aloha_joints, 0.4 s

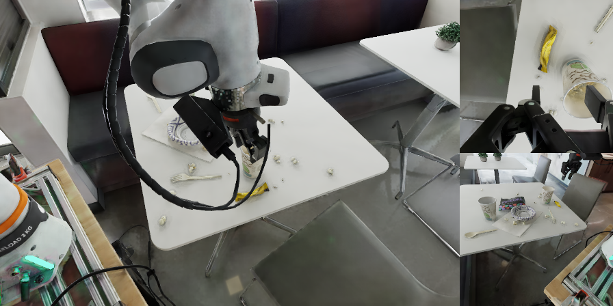R joints -5 -4 -17 -149 5 157 -20, 456 -179 204, 20 -4 -98, 14 99 -1, 52. Camera 173 -435 624, 44 49 -75, 75 -66 1
[-0.079, -0.071, -0.304, -2.595, 0.087, 2.745, -0.344, 0.59]

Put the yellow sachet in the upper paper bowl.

[-0.072, 0.146, -0.252, -2.591, 0.355, 2.984, -0.428, 0.59]
